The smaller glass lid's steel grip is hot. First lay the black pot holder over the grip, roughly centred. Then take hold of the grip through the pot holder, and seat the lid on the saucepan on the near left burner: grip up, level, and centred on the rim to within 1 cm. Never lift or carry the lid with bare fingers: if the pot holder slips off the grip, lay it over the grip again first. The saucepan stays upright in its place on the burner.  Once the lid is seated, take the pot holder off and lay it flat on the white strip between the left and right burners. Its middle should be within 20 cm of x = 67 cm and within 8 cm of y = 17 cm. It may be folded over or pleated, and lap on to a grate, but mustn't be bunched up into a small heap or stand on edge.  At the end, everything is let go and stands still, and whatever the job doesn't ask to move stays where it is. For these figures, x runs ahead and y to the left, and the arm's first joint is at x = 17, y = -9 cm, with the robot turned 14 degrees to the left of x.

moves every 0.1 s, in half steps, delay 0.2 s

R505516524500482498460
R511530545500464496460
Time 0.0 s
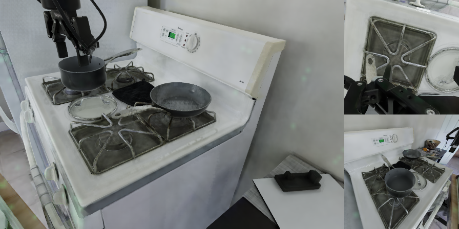C533 R444549374502600496423505564088e374464279

R519554581500436494460
R526574605500418492460
R531586618497406490469
R534592626497400490479
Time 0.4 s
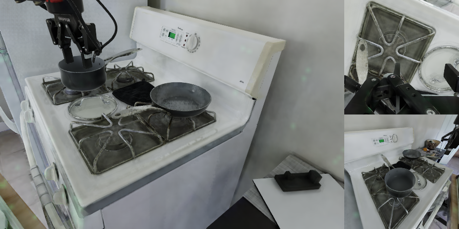C533 R445554383506600499410506543056e380461284

R538590630497398490489
R542586632497398490500
R544584634497396490500
R544586636495396490500
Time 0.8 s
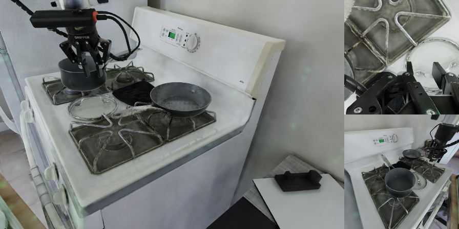C533 R447567401512599504401512494034e392456299

R546590633495402490500
R548594631497410490500
R549594611498438492500
R550592593498464494500
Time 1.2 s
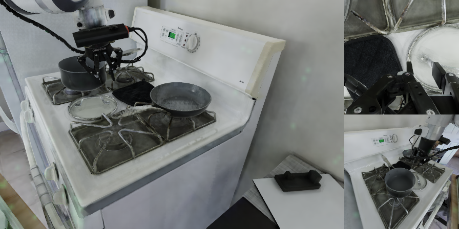C533 R451579419512599510416516448034e403456318

R546580571498482496500
R544570560498490496500
R534544540498492496500
R526522527500494496500
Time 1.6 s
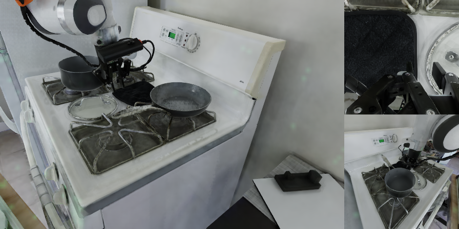C533 R456592430512599511424517437034e411460334

R519506517
R515498509
R514496505
R512496503
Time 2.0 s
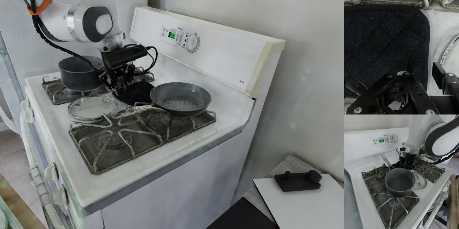C533 R458596433512599511425517436034e413462339

R510498503
R506500502
hold
hold
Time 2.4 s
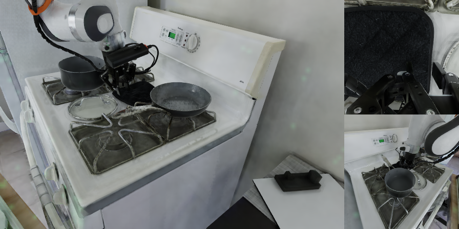C533 R459595433513598512426518435034e413462339

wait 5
R500504500
R500510500500496500500
R502514500
R502518500500494502500
R502520500
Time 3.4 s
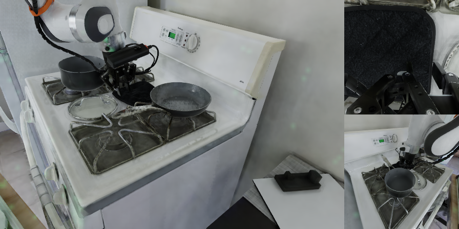C533 R459596433513598512427518434034e414463340

R502518498500496502500
R502518500500496502500
R504518500
R504514500500496502500
